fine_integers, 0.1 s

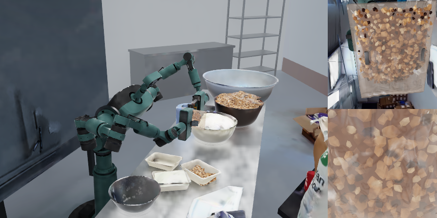R 640 -11 270, 1 99 -11, -2 -11 -99, 60. L 623 67 283, 0 -100 0, -1 0 -100, 86. Base. Camera 1083 -1464 876, -36 87 -34, 92 38 0
64038,-1142,26998,-16764,270,91,5963,62331,6709,28335,113,-22151,22234,8574,0,0,0

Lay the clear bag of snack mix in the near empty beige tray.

62903,-2116,26239,-18025,353,80,1937,62230,10556,28660,137,-22122,22220,8600,0,0,-8
